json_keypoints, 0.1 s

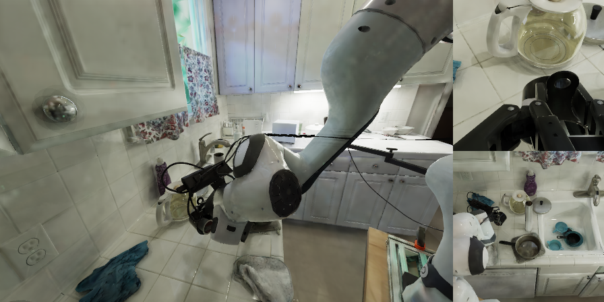R 582 227 183, 81 -11 -57, -10 -99 4, 30. Camera 233 477 530, 62 -69 -36, -76 -65 -6
{"arm": {"points": [484.1, 239.9, 250.9, 584.5, 251.3, 181.5, 579.3, 202.1, 183.6]}}

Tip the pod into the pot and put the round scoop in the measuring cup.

{"arm": {"points": [469.7, 209.6, 260.1, 566.6, 187.3, 192.2, 560.9, 168.0, 193.4]}}
